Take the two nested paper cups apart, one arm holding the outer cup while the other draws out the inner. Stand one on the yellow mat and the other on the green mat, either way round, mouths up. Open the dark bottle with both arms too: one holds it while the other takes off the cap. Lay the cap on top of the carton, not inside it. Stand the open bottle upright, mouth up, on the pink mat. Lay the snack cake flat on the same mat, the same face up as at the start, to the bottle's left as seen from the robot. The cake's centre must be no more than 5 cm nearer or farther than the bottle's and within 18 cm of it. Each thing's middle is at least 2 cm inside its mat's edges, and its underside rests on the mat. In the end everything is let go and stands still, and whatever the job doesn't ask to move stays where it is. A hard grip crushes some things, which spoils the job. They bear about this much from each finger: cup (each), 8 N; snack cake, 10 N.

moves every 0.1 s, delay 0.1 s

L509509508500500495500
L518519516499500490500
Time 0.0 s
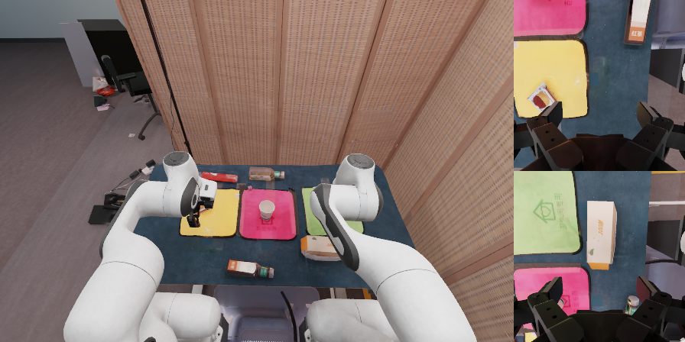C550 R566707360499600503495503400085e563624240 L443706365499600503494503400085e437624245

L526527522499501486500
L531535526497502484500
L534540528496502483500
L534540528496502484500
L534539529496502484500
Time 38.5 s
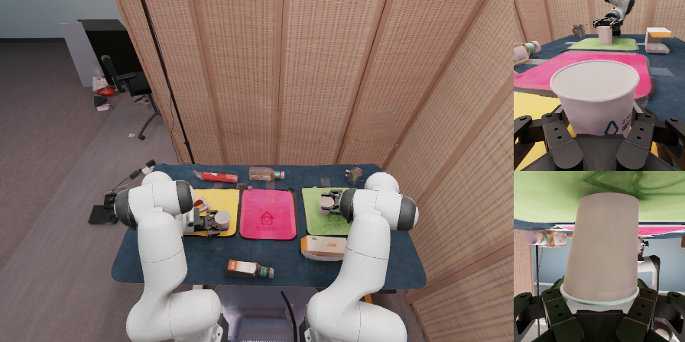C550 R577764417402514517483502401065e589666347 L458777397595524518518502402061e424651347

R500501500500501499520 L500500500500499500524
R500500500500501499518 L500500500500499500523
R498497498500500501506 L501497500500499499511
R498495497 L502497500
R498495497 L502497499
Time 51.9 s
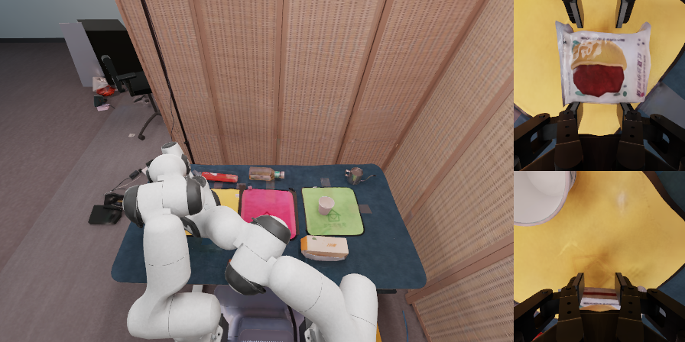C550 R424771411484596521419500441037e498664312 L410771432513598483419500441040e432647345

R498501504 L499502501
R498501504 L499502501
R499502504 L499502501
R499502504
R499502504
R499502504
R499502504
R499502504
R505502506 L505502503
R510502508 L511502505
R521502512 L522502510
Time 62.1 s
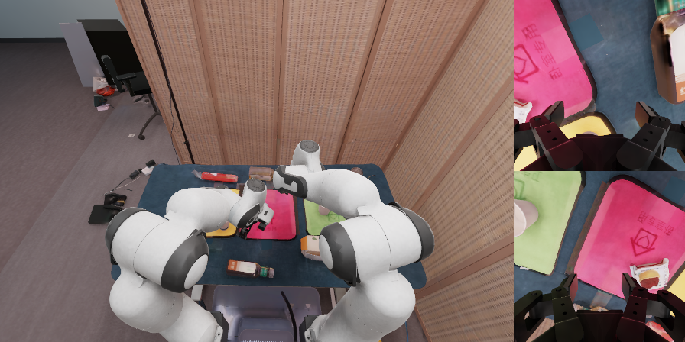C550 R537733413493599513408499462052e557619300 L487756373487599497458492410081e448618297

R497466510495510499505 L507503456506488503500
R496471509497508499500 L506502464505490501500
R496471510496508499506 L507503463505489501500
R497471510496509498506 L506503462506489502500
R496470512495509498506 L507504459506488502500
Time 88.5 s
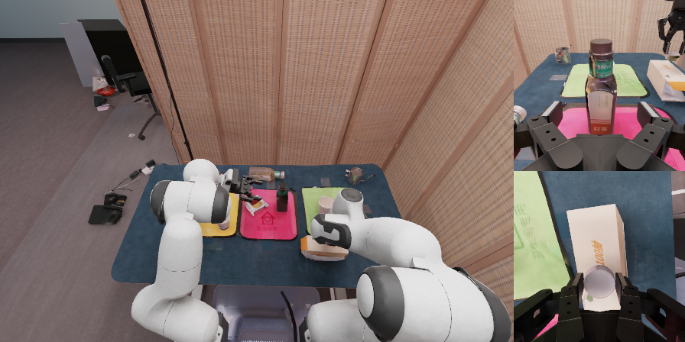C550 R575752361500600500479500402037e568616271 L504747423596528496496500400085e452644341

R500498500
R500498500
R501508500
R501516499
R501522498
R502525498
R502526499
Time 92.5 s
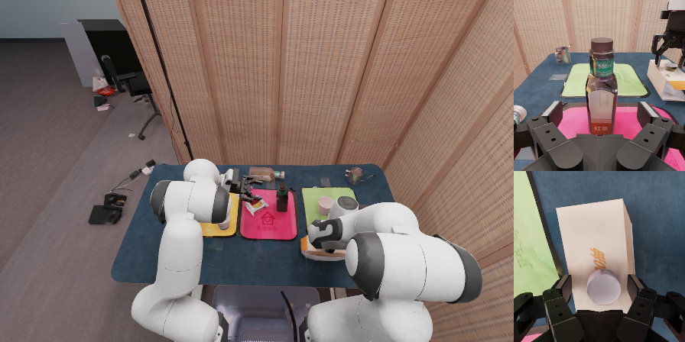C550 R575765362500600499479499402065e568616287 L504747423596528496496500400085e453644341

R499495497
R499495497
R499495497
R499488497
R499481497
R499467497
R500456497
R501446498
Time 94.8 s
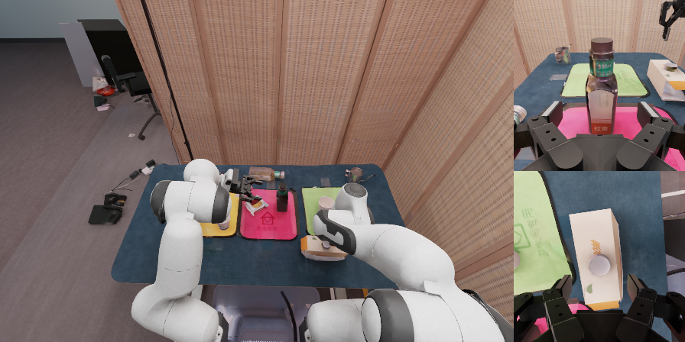C550 R575744360500600500479500402065e568617262 L504747423596528496496500400085e453644341

R500500503
R500499503
R500499503
R500499503
R500500502
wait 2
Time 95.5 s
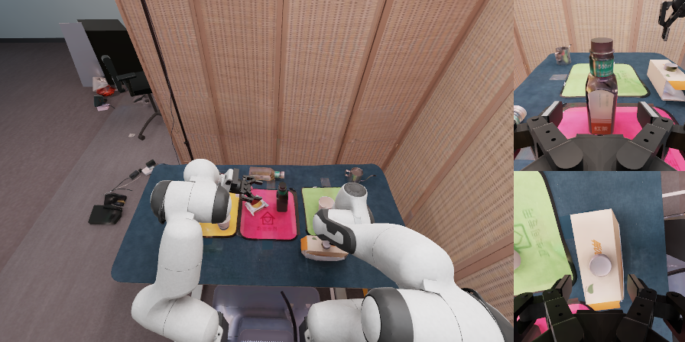C550 R575744361500600500478500402065e568617262 L504747423596528496496500400085e453644341

hold
hold
hold
hold
hold
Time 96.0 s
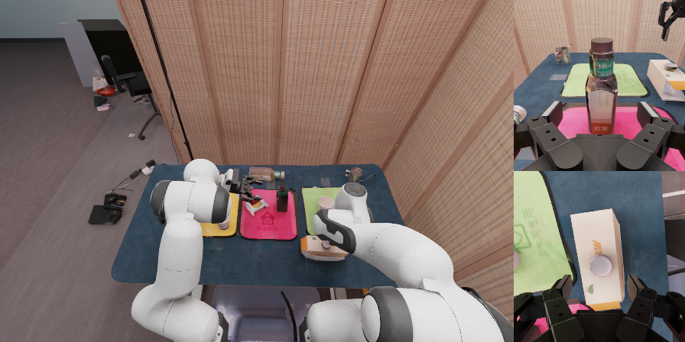C550 R575744361500600500478500402065e568617263 L504747423596528496496500400085e453644341

hold
hold
hold
hold
hold
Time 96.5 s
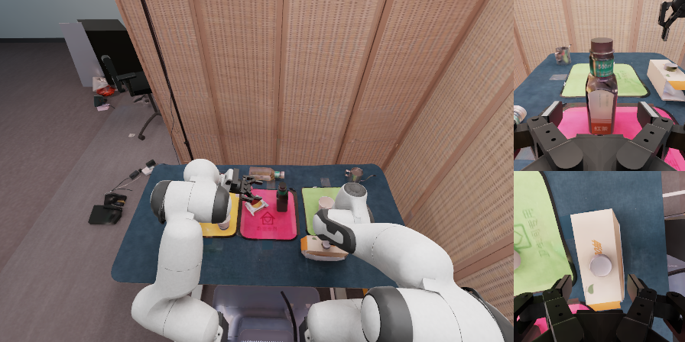C550 R575744361500600500478500402065e568617263 L504747423596528496496500400085e453644341

hold
hold
hold
hold
hold
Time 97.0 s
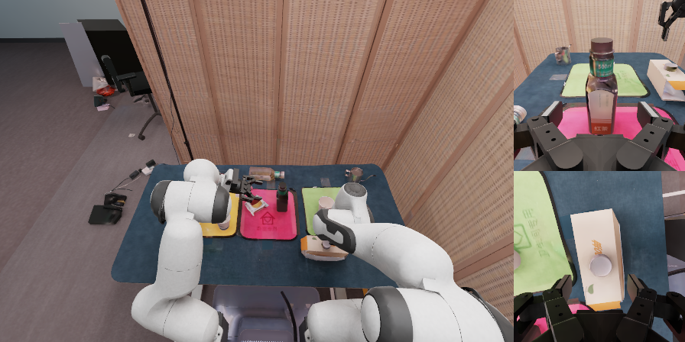C550 R575744361500600500478500402065e568617263 L504747423596528496496500400085e453644341

done
